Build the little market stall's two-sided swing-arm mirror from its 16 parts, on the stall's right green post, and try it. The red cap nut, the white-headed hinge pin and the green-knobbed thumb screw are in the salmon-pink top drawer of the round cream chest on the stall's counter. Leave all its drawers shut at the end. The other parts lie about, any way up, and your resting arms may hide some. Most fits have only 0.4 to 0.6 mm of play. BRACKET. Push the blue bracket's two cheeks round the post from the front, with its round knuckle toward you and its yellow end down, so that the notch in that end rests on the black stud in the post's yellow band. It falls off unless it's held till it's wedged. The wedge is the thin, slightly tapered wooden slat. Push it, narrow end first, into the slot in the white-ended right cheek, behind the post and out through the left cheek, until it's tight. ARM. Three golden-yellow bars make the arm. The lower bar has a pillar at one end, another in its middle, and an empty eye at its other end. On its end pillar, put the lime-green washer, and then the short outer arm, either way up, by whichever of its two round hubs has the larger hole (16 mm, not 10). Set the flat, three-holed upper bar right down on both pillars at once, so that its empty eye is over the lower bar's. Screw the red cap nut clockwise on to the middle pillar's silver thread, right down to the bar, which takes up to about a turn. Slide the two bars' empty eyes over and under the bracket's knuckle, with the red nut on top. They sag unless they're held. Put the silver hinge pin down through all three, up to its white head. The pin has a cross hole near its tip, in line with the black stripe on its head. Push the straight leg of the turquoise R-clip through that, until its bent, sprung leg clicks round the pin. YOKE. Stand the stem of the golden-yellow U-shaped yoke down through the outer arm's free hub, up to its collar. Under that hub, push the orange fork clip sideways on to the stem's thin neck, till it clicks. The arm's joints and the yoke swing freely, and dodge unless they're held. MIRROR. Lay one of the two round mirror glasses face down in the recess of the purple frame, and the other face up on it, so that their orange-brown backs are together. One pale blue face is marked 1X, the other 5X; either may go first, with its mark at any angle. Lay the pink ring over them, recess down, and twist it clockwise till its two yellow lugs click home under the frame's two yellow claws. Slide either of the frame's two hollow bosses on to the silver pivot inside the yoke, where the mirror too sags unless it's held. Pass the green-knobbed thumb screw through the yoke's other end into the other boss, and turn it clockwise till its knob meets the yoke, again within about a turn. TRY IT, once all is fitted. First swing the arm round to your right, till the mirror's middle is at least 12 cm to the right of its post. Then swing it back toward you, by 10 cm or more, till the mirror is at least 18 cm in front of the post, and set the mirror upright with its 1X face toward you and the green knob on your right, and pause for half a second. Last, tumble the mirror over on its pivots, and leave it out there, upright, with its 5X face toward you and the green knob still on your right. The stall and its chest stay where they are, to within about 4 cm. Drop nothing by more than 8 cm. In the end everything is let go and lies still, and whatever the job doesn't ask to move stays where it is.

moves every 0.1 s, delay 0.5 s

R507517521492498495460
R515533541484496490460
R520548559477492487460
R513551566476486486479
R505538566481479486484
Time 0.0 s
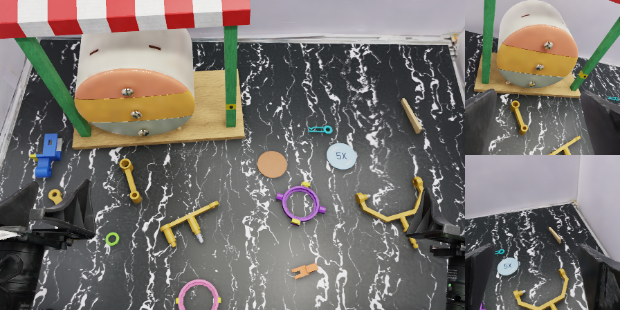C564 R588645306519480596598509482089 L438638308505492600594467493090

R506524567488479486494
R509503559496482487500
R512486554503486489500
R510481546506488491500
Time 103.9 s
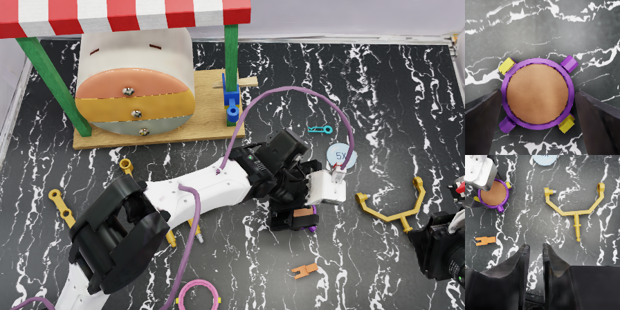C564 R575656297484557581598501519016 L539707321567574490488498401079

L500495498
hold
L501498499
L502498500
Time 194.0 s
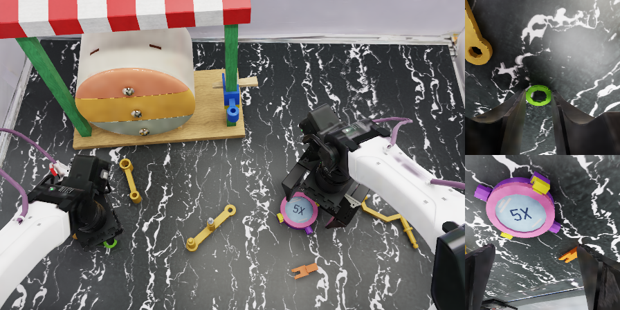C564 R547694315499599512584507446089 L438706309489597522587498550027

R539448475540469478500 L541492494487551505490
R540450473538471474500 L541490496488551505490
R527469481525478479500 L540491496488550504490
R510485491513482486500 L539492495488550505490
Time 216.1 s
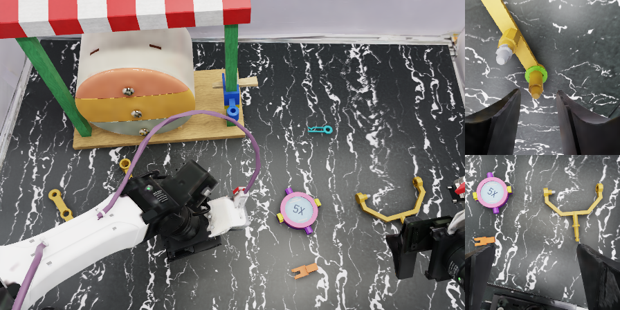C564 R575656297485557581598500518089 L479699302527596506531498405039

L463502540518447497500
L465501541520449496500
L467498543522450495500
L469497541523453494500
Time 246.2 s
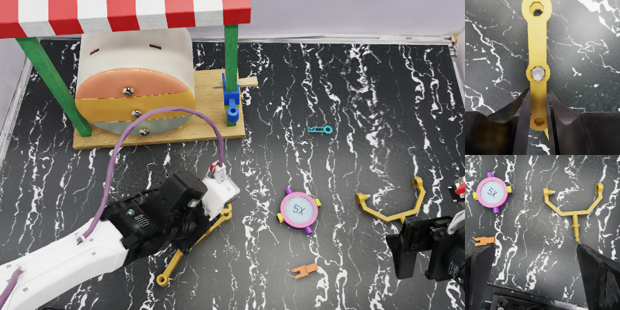C564 R575656297485557581598500518089 L485701308539586533565499424016

L501502499
L501501499
L501502499
L501502499
hold
L500500500
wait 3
L500500500500500500514
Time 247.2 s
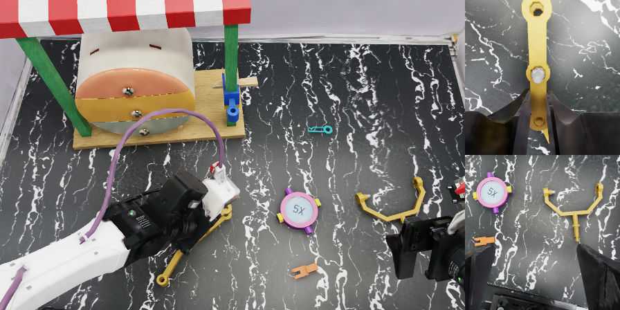C564 R575656297485557581598500518089 L485701308539586533566499425016

L500500500500500500514
L500500500500500500513
L499498499
L499493499
L499489499
L499481499
L499473499
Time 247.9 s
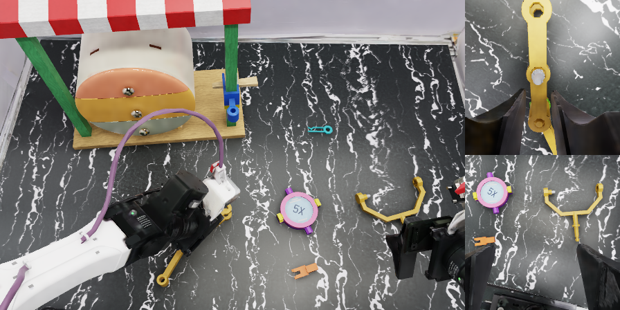C564 R575656297485557581598500518089 L486702308539586533566499425029

L500463502
L501457505502499498500
L488450521512490495510
L474447535521481493510
L461443549529473491507
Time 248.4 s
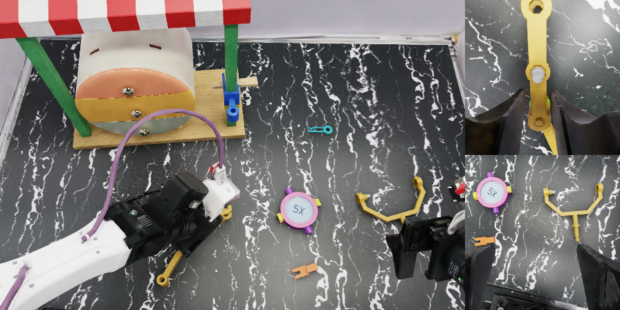C564 R575656297485557581598500518089 L485702307538587532566499425029

L455443558534468489500
L454448561535466489500
L455449563535465488500
L458447562535465487500
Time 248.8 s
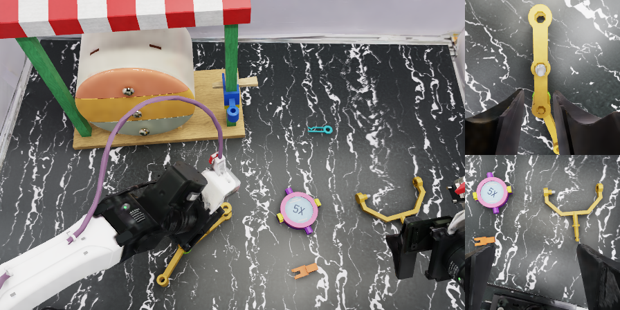C564 R575656297485557581598500518089 L484690311539583540570502428038

L461443560535466486500
L465445552533469486500
L467448547531472487500
L469456542527474488500
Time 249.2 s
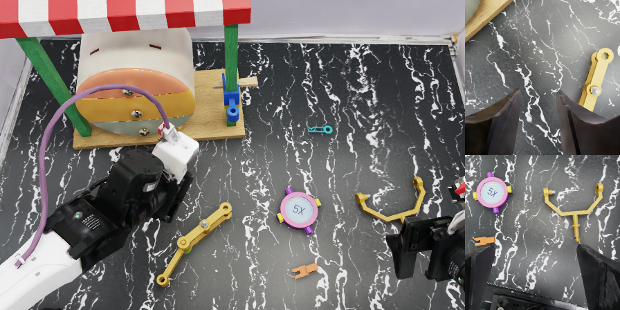C564 R575656297485557581598500518089 L471677328528561574589511456038

L469460538525475489500
L477468526519482492500
L485474516514488494500
L491479507509494496500
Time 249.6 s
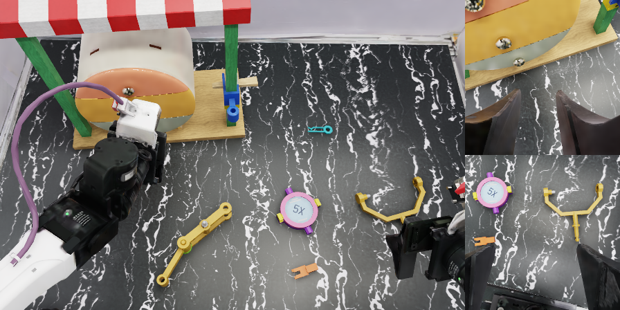C564 R575656297485557581598500518089 L462665344509535593599508487038

L494485504506496497500
L495489503504497498500
L495490503503498498500
L496492502503498499500
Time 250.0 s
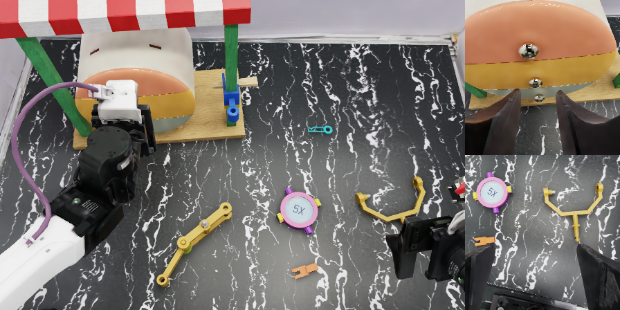C564 R575656297485557581598500518089 L456658353494519598600502506038

L497493502
L500494501
L500496500
L501497500
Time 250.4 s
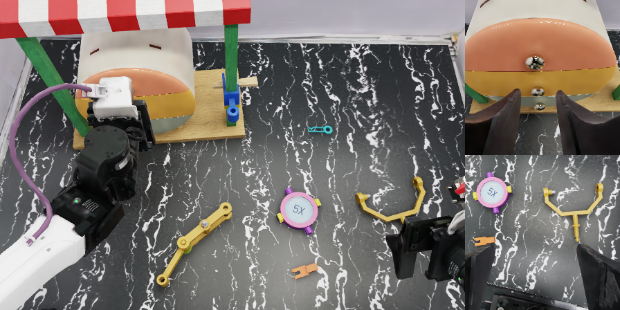C564 R575656297485557581598500518089 L455656353492516598600500509038

L501497500
L501497500
L501497500
L501497500
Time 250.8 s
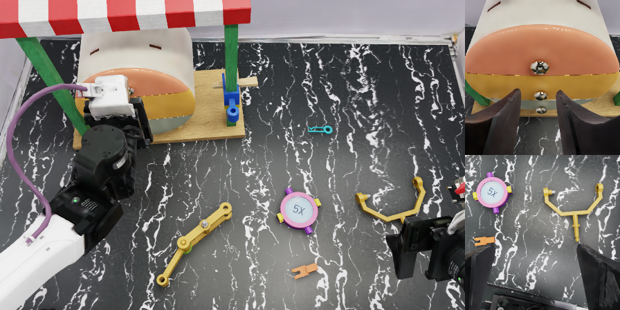C564 R575656297485557581598500518089 L454655354490514598599499510038

L501497500
L501497500
L501497500
L501497500
L501498500
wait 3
L499501507
L498502514
L499503518
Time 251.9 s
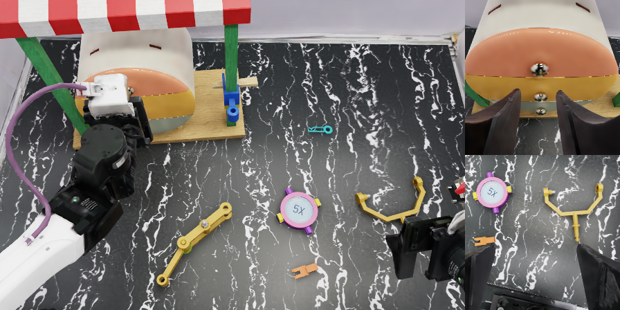C564 R575656297485557581598500518089 L454655354490514599599498510038

L498506519
L499508516
L500505514
L500503513
L501504513
L500504513
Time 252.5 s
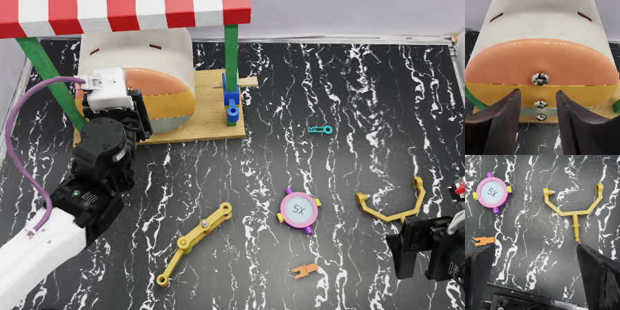C564 R575656297485557581598500518089 L454654358489513598599498512038

L500505512
L500505509
L501504506
L501504505
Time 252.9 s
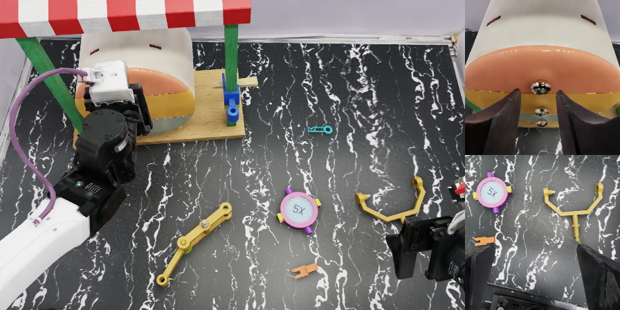C564 R575656297485557581598500518089 L454655360489514598599498512038

L501504504
L501504504
L500503502
hold
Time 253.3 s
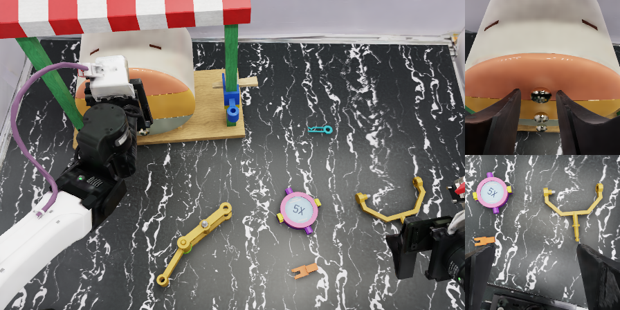C564 R575656297485557581598500518089 L453655362489514598599498512038

hold
hold
hold
hold
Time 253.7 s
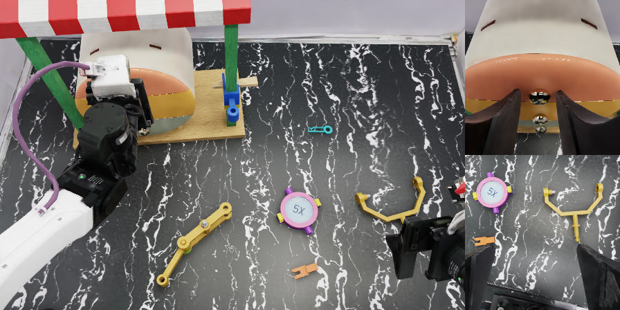C564 R575656297485557581598500518089 L454656363490514598599499510038

L500501500499501500463
L500501500499501500463
L500501499499500500476
L499501499499500500480
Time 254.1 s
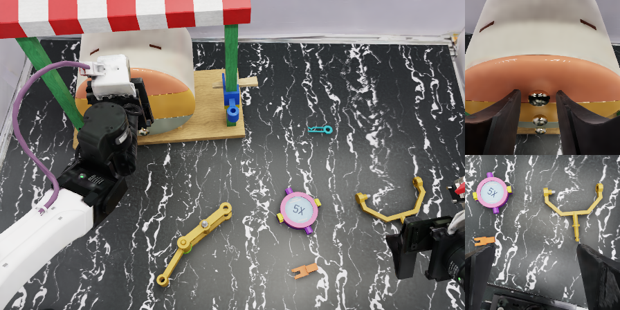C564 R575656297485557581598500518089 L454656364490514599599499510038

L499501499499500500480
L499501499499500500480
hold
hold
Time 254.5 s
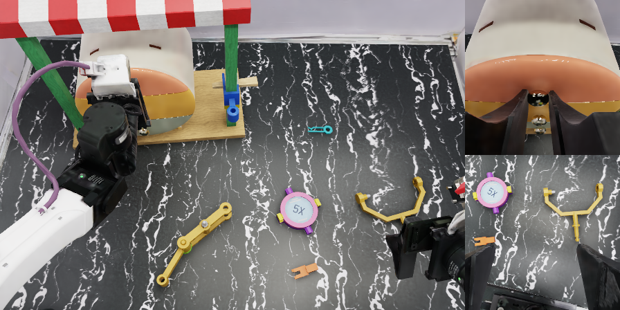C564 R575656297485557581598500518089 L454656364491514599600498510022

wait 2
L503501486
L506500472500501500490
L507501459
L507501450
L507501449
L506501452
L505501465
L505501469
L504501473500499499490
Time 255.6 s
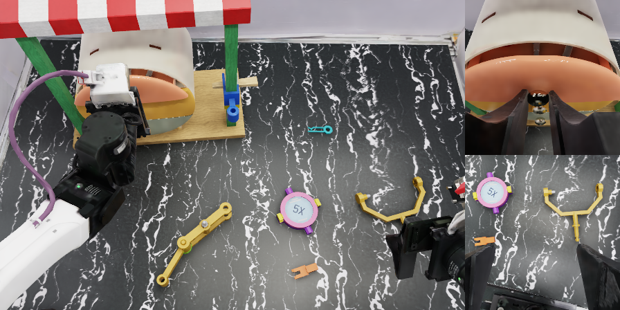C564 R575656297485557581598500518089 L454656355491514599600498509022

L505501473
L504501476
L503501480
L503501482
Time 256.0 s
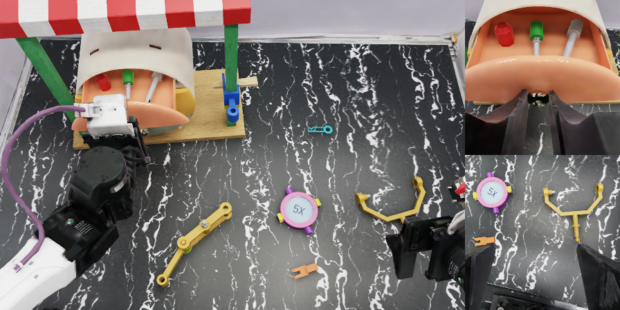C564 R575656297485557581598500518089 L456656344491515599600499509022

L503501483
L503501484
L503501485
L503501485
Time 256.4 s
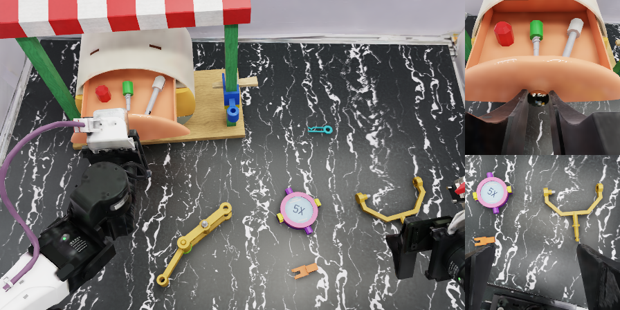C564 R575656297485557581598500518089 L456656339491516598600499509022

L502501487
L502501490
L501501493
L501500495
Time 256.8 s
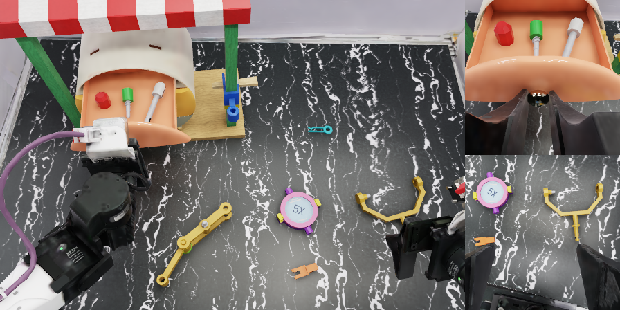C564 R575656297485557581598500518089 L457656335491516598600499510022

L501501495
L501500495
L501500496
L501500498
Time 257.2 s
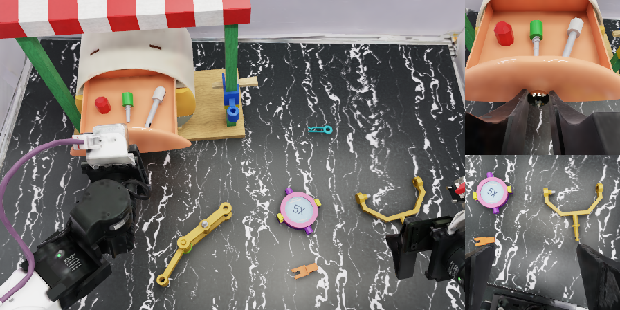C564 R575656297485557581598500518089 L457656333491516598600499510022

hold
hold
hold
hold
L500500500500500500516
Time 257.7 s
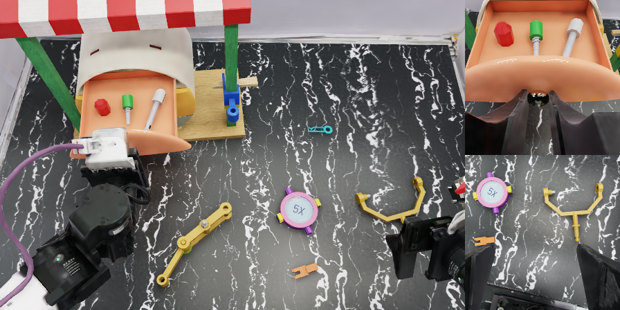C564 R575656297485557581598500518089 L457656332491515598600499509022

L500500500500500500516
L500500500500500500515
L499504499
L499504494497500502500
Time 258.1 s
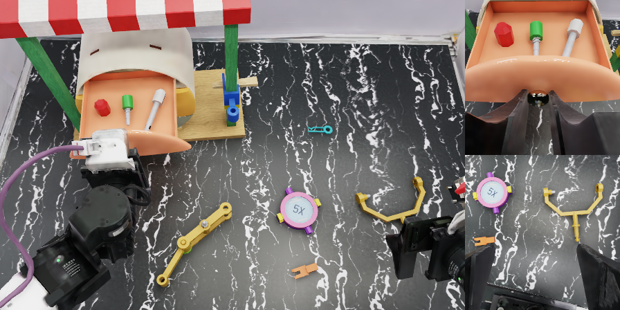C564 R575656297485557581598500518089 L457656331491514599600499509022

L500503490497500502500
L500501486497500502500
L499500485497499502500
L493501478494501503500
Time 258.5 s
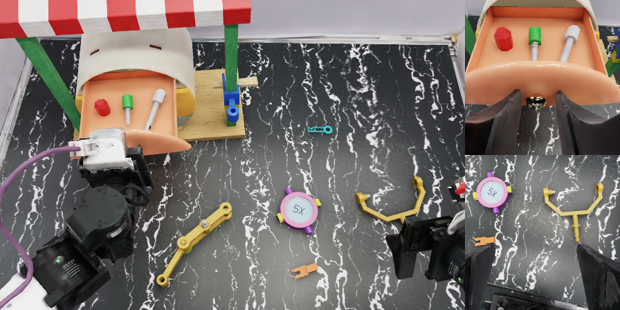C564 R575656297485557581598500518089 L457654332491512599600496509036

L488501470490503504500
L479503466485506504500
L474504466482508505500
L470510463476512506500
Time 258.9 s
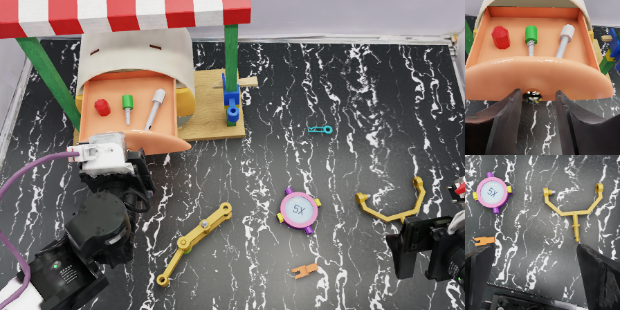C564 R575656297485557581598500518089 L459653329493511599600495507036

L467518460472515508500
L460522446464521509500
L458527434458528509500
L474525443465526507500
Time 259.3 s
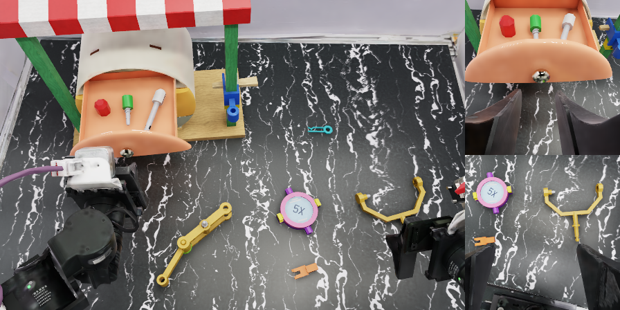C564 R575656297485557581598500518089 L455650320499517599600494503036

L501524456474526503500
L524521470482527500500
L525512481489521499500
L514504488494513500500
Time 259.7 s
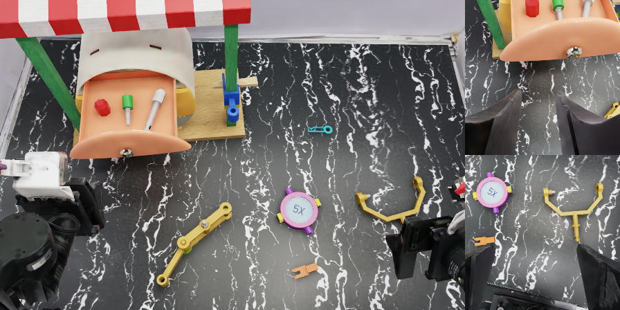C564 R575656297485557581598500518089 L437649311501537593600498499036

L508500492497508500500
L506498494498506500500
L504497496498504500500
L501498498
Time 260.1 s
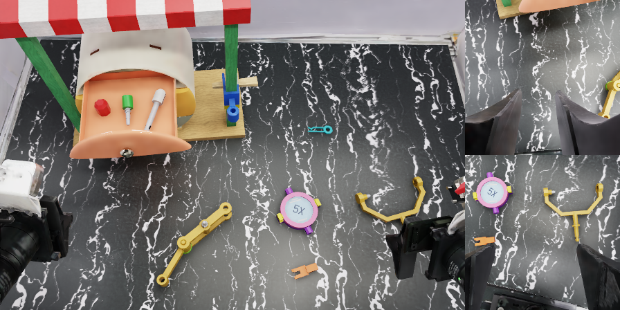C564 R575656297485557581598500518089 L435655302513554583599499485036

hold
L499502500
L498501500
hold
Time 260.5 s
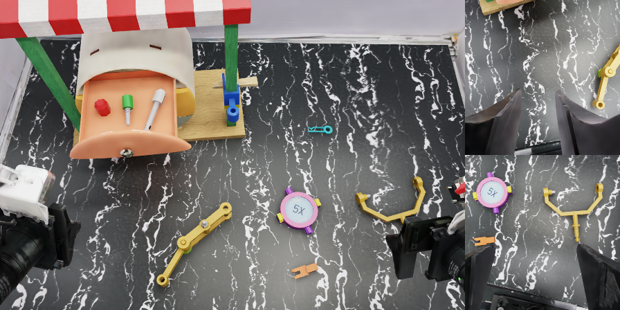C564 R575656297485557581598500518089 L437655300519556581597499478036

hold
hold
hold
hold
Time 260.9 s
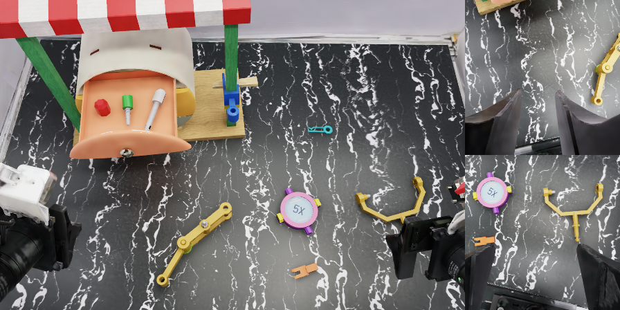C564 R575656297485557581598500518089 L438655300520557580597499476036

L501485519500490500500
L503470537500483499500
L504456554501475499500
L500451563503468499500
L493456554505466499500
L491461542507470499500
L492471526506477499500
L492476515506482499500
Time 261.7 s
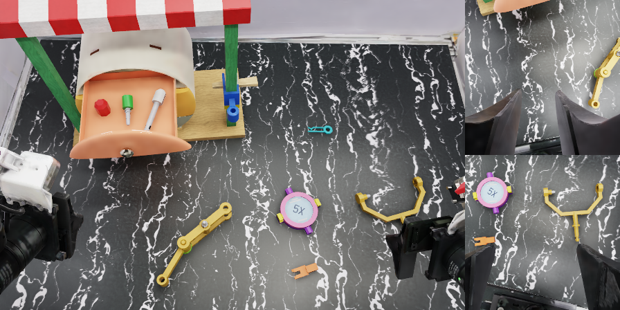C564 R575656297485557581598500518089 L440651304517560578598499480036

L495481510504486499500
L496487509502489500500
L497493510501490500500
L497497511500491501500
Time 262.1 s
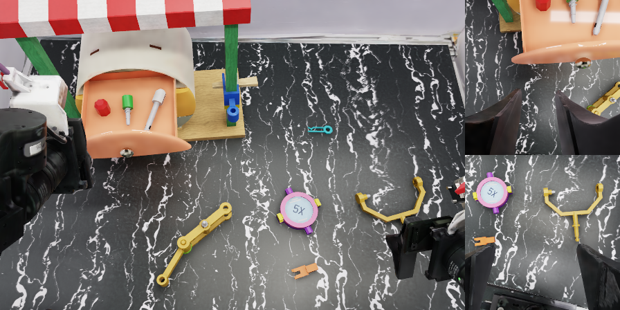C564 R575656297485557581598500518089 L441639324494561579600499508036

L498500511500492501500
L499499512501493501500
L499499512502493500500
L499497513502493500500
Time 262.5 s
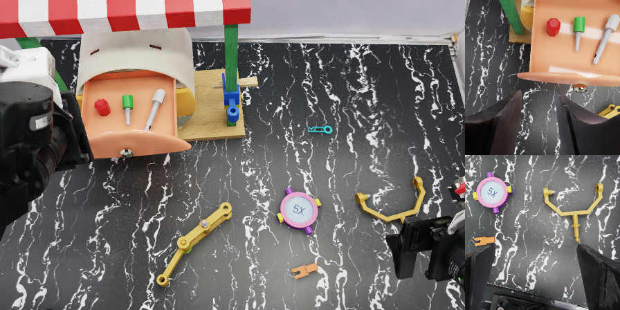C564 R575656297485557581598500518089 L441634329486559580598497519036

L500496515503493500500
L500495516503493500500
L500501518504494500500
L501505521504494500500
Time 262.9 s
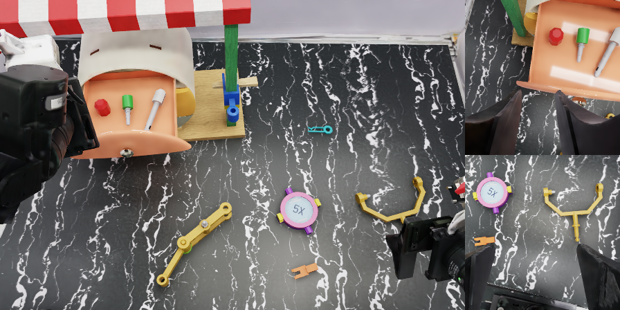C564 R575656297485557581598500518089 L440636333481561577597499525036

L501509523505494500500
L502514525504494500500
L501517525503494500500
L500519524502494501500
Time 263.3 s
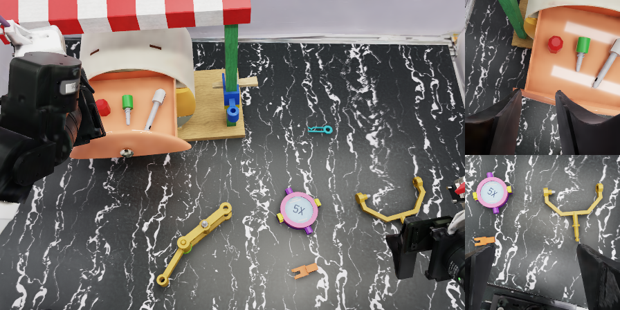C564 R575656297485557581598500518089 L441637338477562575596499529036

L499520523502494501500
L498520522502494501500
L497514515502495501500
L496509508502496501500
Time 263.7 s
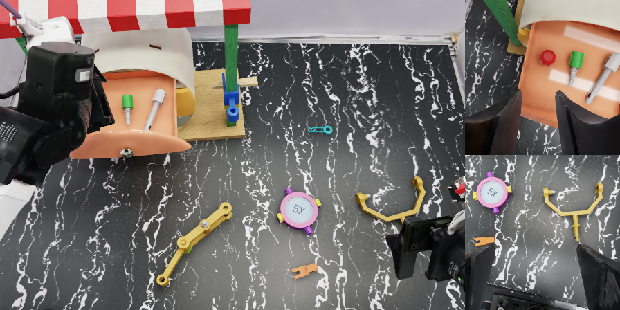C564 R575656297485557581598500518089 L443640345476560576595498532036

L496504503502496501500
L495503500502497501500
L495504499501497501500
L495504499501497501500
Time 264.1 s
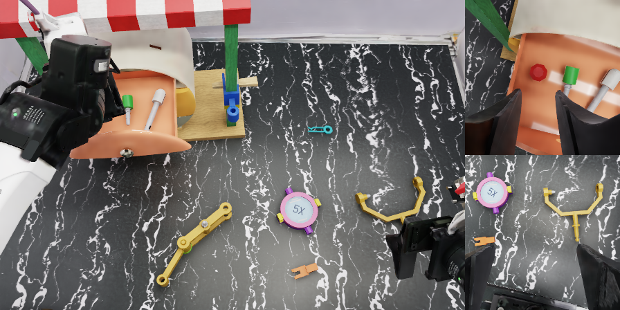C564 R575656297485557581598500518089 L444645351474561575594498534036

L496503498501497501500
L497500498
L498498498
L499496498
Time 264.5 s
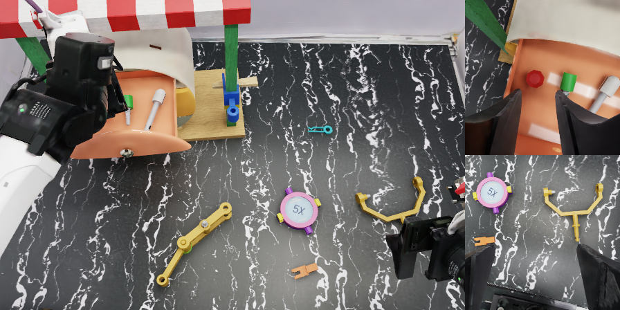C564 R575656297485557581598500518089 L444646352474560576594497535036

L500496498
L501496498
L501498499
hold
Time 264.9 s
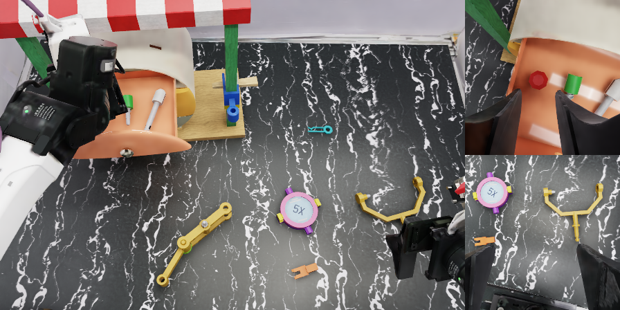C564 R575656297485557581598500518089 L443648352471560575593499537036

hold
hold
hold
hold
